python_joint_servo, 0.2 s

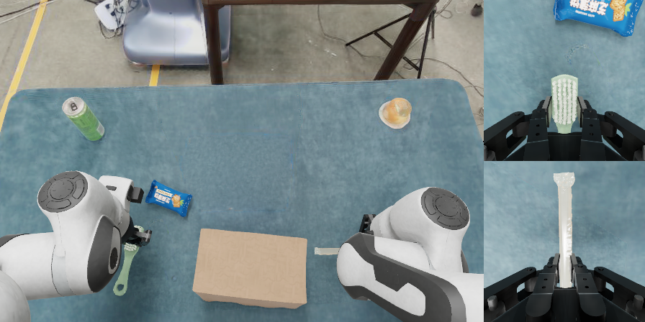R joints -33 -2 32 -163 8 159 35, 356 -261 69, -2 3 -100, -100 -3 2, 12. L joints 4 -2 1 -160 -1 156 -31, 374 280 81, -3 -1 -100, -14 -99 1, 30. Camera 230 30 864, 40 -1 -91, 0 -100 1
right.servo_j([-0.577, -0.040, 0.561, -2.843, 0.144, 2.781, 0.607])
right.gripper.move(0.012)
left.servo_j([0.070, -0.031, 0.009, -2.784, -0.019, 2.726, -0.544])
left.gripper.move(0.030)

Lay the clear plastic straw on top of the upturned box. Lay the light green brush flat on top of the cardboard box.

right.servo_j([-0.524, -0.349, 0.481, -2.839, 0.261, 2.485, 0.383])
left.servo_j([-0.024, -0.378, -0.036, -2.894, -0.031, 2.497, -0.446])
left.gripper.move(0.020)
